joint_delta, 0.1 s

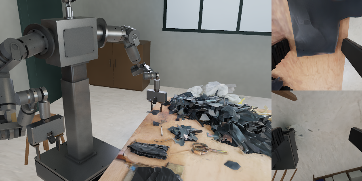R joints 120 -59 -71 -102 10 139 -8, 475 -543 210, -1 -3 -100, -1 -100 3, 96. L joints 98 56 -70 -107 -23 92 35, 341 545 14, 0 0 -100, -98 -20 0, 77. Torso joints 102. Base. Camera 1465 -1104 910, -59 73 -34, 77 63 0

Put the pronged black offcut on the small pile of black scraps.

L500500500500500500499495 B500500500
